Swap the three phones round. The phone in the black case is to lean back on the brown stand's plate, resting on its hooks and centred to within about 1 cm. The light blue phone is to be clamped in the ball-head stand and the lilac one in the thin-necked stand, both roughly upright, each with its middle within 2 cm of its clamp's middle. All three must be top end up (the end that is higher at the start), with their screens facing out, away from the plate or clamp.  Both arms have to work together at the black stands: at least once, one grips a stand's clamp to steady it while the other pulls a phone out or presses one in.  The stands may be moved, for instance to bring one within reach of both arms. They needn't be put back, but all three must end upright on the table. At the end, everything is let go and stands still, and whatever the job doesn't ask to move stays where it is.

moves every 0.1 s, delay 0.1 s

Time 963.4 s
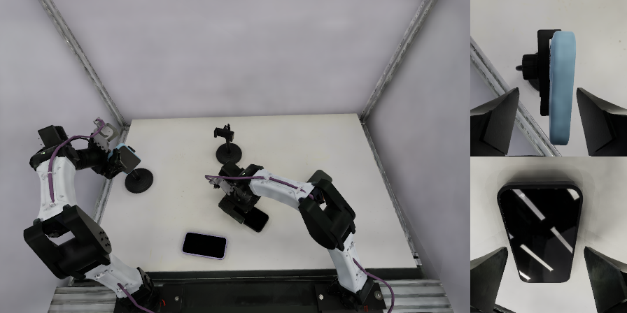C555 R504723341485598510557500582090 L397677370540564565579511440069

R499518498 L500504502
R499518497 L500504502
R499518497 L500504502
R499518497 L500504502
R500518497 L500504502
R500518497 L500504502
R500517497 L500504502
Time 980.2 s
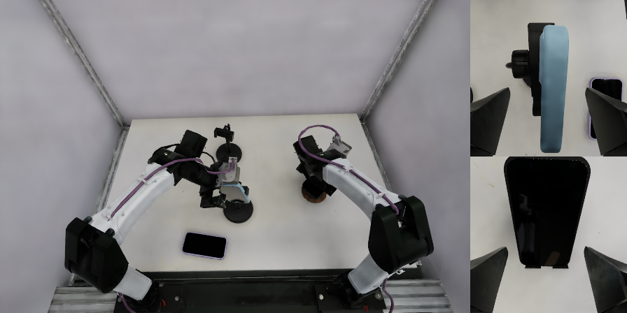C555 R571697362548575545568500427091 L491679339575566496487508401090

R483466494506493510500 L473453497501498497500
R480476496505489514500 L471456491499495495500
R481485501504490514500 L476466489498495494500
R479490501504487516500 L477466487499490491500
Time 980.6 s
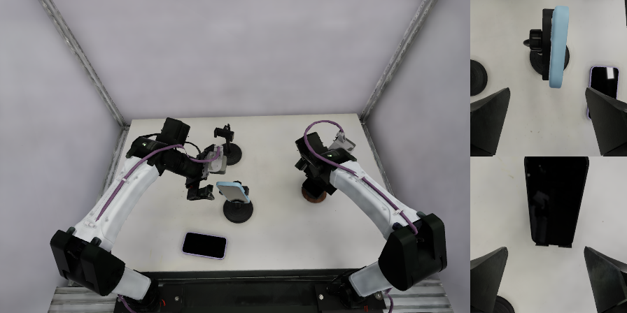C555 R566688359539577551571511431091 L482667340575566502493511401090

R476494502504484517500 L478465488500485488500
R472494502505481520500 L480466488501480485500
R471489505506480522500 L483470488500477484500
R469487507508480523500 L492475493500476483500
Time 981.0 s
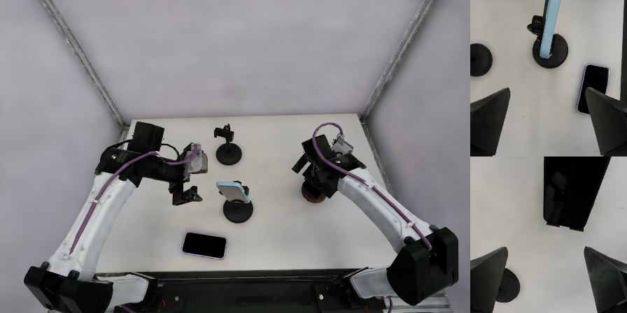C555 R560687356519582554577522440091 L473658335578560516509514401090

R467486507508479523500 L498479498500475483500
R466487506508479523500 L503484502500474483500
R466485506509478524500 L505486504501472484500
R466484506509478524500 L510488506503471484500
